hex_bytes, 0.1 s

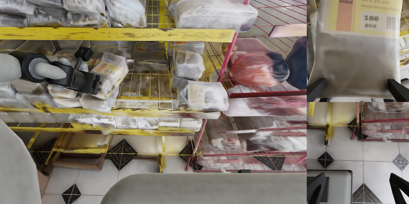R 343 721 172, 0 79 62, 100 0 0, 89. L -220 370 433, 21 76 62, 95 -1 -31, 62. Base. Camera 505, 0 73 69, 100 0 0

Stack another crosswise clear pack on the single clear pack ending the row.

8008008008008008000297EF7B17D98817FB76FC10800800800
